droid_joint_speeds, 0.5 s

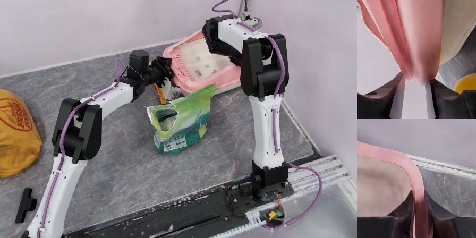R joints -2 130 110 -72 67 72, 420 -459 132, -3 -92 -39, -94 -10 32, 12. L joints -38 154 124 5 26 111, 546 -173 88, 38 -85 -37, 0 39 -92, 24. Camera -119 -2 745, 52 -16 -84, -30 -95 0

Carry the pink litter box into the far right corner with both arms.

[0.00, 0.00, 0.00, 0.02, 0.00, 0.00, 0.20, 0.00, 0.00, -0.01, -0.01, 0.01, -0.03, 0.45]
